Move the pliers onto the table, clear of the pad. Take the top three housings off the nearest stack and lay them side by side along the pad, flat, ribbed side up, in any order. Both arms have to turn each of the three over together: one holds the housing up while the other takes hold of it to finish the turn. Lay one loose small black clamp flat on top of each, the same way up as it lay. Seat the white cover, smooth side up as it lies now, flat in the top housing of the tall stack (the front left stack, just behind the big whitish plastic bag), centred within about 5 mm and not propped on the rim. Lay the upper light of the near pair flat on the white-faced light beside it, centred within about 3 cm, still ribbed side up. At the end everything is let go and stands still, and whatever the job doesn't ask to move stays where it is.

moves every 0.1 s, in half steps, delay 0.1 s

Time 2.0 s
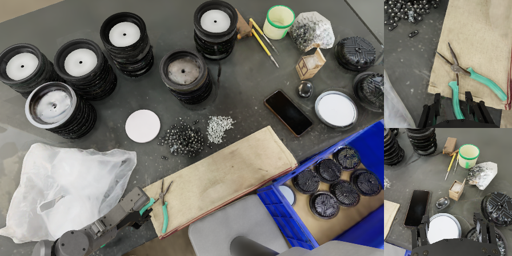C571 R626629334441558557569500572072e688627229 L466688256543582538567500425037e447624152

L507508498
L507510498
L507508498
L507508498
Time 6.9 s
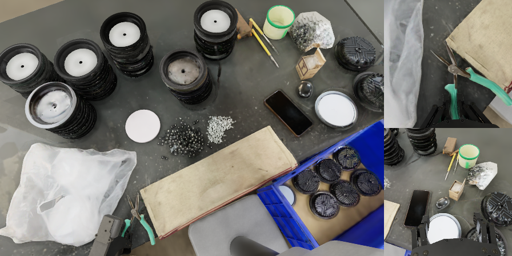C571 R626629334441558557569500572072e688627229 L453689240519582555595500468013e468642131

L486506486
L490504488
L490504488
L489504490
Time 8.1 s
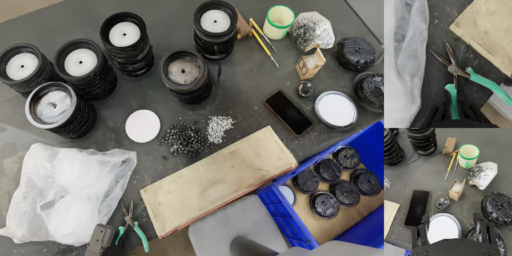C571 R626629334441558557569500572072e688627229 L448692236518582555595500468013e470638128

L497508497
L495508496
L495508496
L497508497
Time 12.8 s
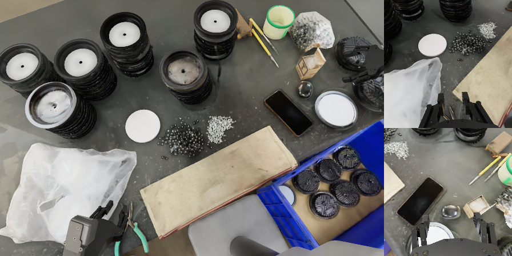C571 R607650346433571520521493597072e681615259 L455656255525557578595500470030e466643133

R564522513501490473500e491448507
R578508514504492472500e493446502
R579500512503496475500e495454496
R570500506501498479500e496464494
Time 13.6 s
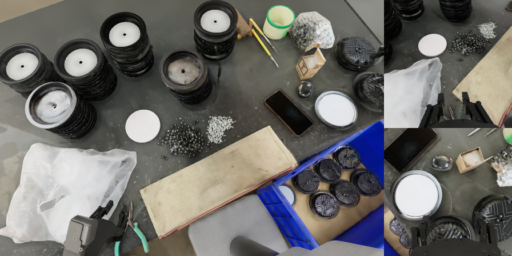C571 R631656348456589515510489599072e679601261 L455656255525557578595500470030e466643133

R504500499
R499498502
hold
hold
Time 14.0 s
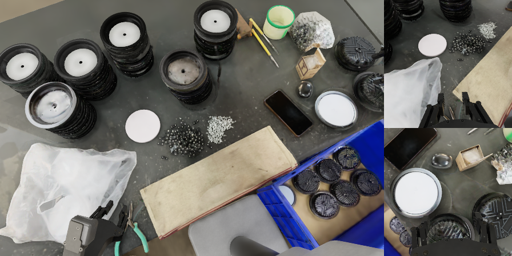C571 R632656348456589514510489599072e678600261 L455656255525557578595500470030e466643133

hold
R520514503499500491500e497492503
R567548508498496471500e486472510
R624582509495490449500e470452523
R661594503490484435500e455442537
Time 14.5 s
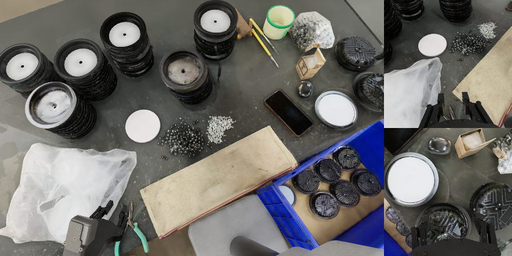C571 R641662349469594514505487599072e676596262 L455656255525557578595500470030e466643133

R663578496485478431500e444448548
R639552493483476441500e446464548
R587528494486482463500e462480535
R538512495493494485500e481494517
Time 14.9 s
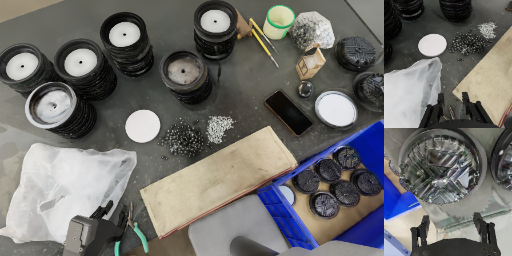C571 R670674350509599504486497599072e667587270 L455656255525557578595500470030e466643133

R510504497
hold
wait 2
R494510493500502500490
R487518489500502500490
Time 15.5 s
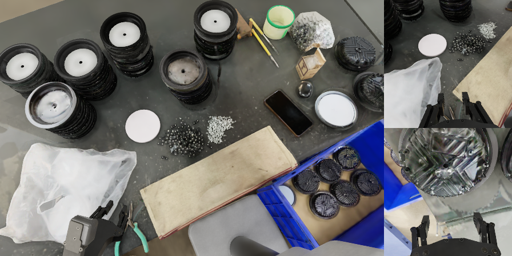C571 R673676349513599502485500599071e665587272 L455656255525557578595500470030e466643133

R488536491500500500493
R492552497
R484538492
R473516488e510514497
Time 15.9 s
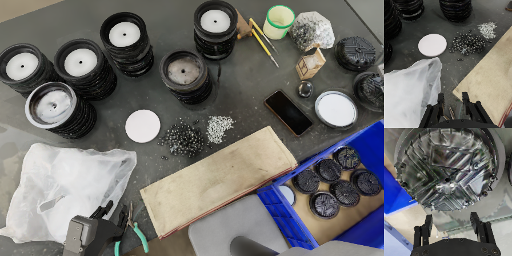C571 R671683348514599503485499599063e666588272 L455656255525557578595500470030e466643133

R458502487e514510490
R445500482
R444496479
R446496478
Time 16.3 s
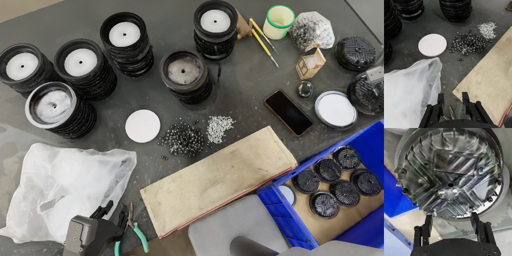C571 R663684345514599502486500599063e667589271 L455656255525557578595500470030e466643133

R448498479
R447498481
R446498478e506504496
R446496480e508506496
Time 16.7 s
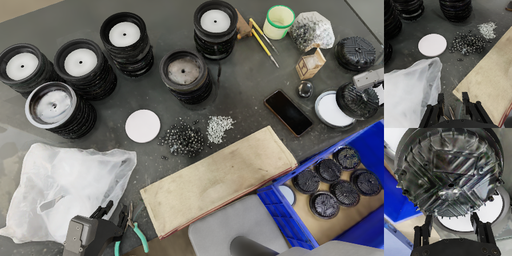C571 R653684340515599502486500599063e667587270 L455656255525557578595500470030e466643133

R444498479
R444498478
R446496480
R446496480
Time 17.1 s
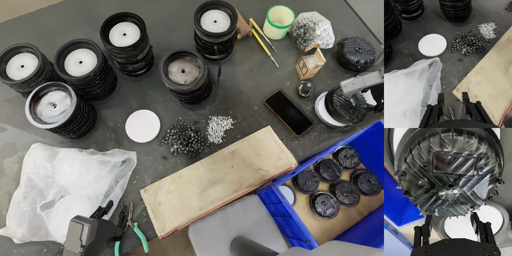C571 R642684336514599502486500599063e667587269 L455656255525557578595500470030e466643133

R461500484
R473500486e503510503
R496474494e509506493
R509452499
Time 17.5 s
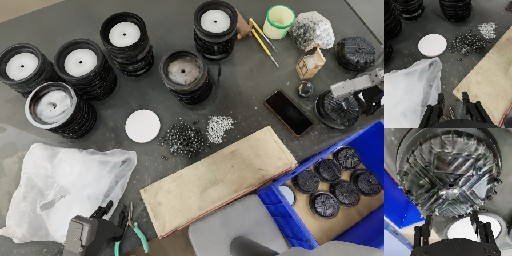C571 R636683333514599502485500599063e667586269 L455656255525557578595500470030e466643133

R506446513502512511500
R498456516503522520500
R496464516504526523500
R495464515504528523500
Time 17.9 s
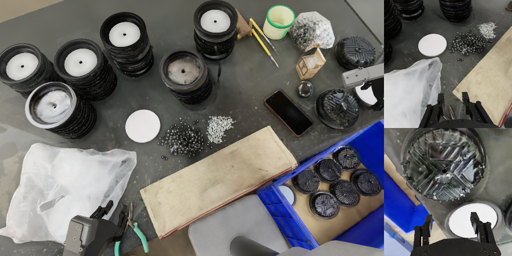C571 R636674334506600501495499600063e670587266 L455656255525557578595500470030e466643133

R493464514504528525500
R494464517504526525500e513502481
R494462517502526524500e509496482
R500460517503526520500
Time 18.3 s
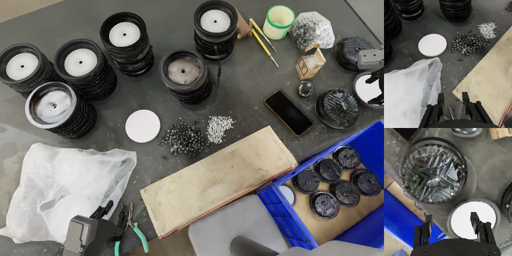C571 R634667336488599503515498599063e674590262 L455656255525557578595500470030e466643133

R496462516504526523500
R493464514504526525500
R495476509503516516500e505496487
R499490504502504505500e496484494
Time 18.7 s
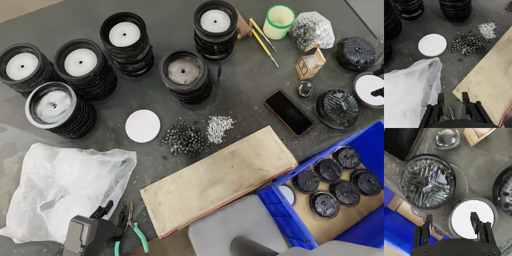C571 R633661339475596508532500595063e677593259 L455656255525557578595500470030e466643133

R506496502
hold
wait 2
L499498502e502504501
L500496511504498495500e498508506
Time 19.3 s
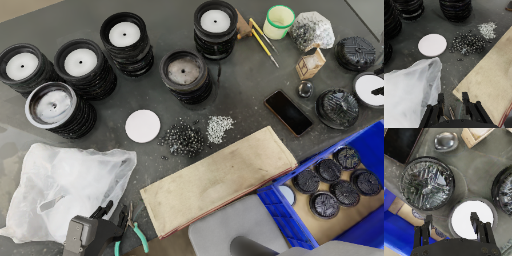C571 R633660339474596509533500594063e677591258 L455656255525557578595500470030e466643133

L502490524508498490500e496514511
L500486534512496485500e491522520
L501482545513496481500e488526527
L502478552515496478500e484530537
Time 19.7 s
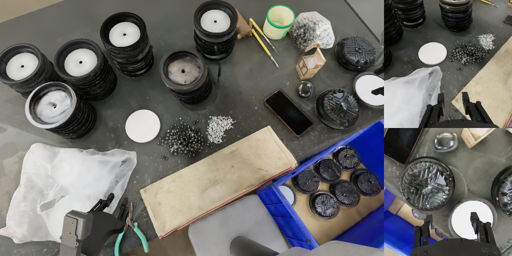C571 R633660339474596509533500594063e677591258 L456654261528550582596493472030e464646137

L503474561515496476500e480530544
L506474566513498475500e478528549
L509474569511498474500e473524556
L512472572509498476500e472518558
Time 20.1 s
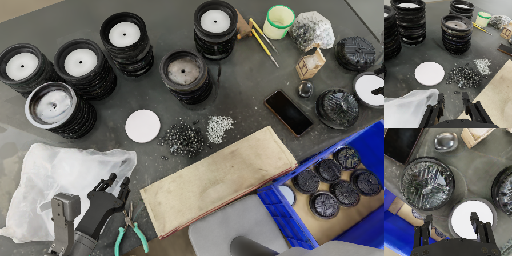C571 R633660339474596509533500594063e677591258 L458649273534536587594479473030e460652146

L514472573506500477500e471512562
L514474573504500478500e470506564
L514476571501500479500e472500564
L516480566498500482500e474492561
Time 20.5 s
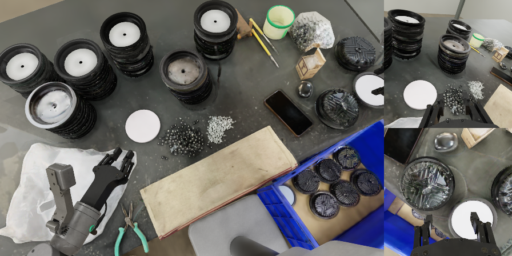C571 R633660339474596509533500594063e677591258 L461644288538526589589463472030e455654158

L514482561495500485500e472486558
L512486555493500489500e476482553
L509488550494500493500e478478547
L506490541493500495500e481478540
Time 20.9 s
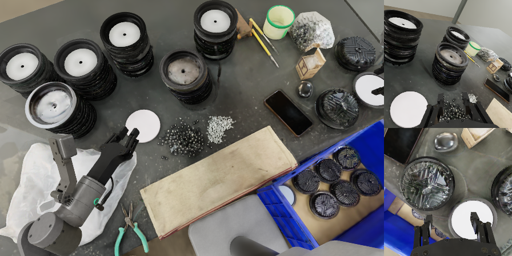C571 R633660339474596509533500594063e677591258 L464641300541525588584453474030e450651169

L503492533493498495500e486478533
L501494526492498497500e489482526
L499496519e491486520
L498496512e494490511
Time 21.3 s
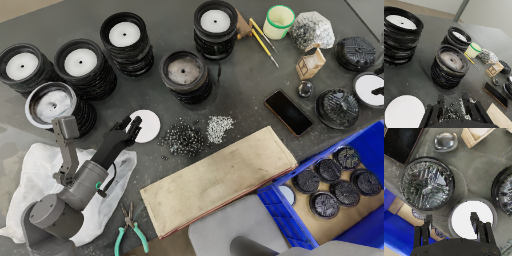C571 R633660339474596509533500594063e677591258 L465640307541528587583449477030e447648175

L496500505e499496504
hold
hold
hold
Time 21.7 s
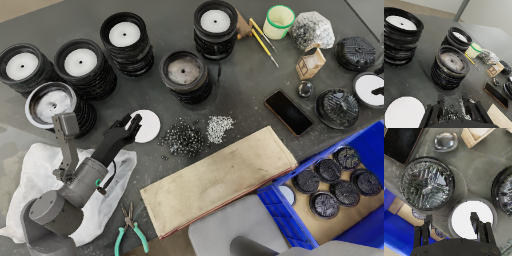C571 R633660339474596509533500594063e677591258 L465640308541528587583449477030e446647176

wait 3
L499500504e500502506
L493504514e502508518
L489512530499500502500e503514533
L489520547499500504500e505516551
L493522561498500506500e508516565
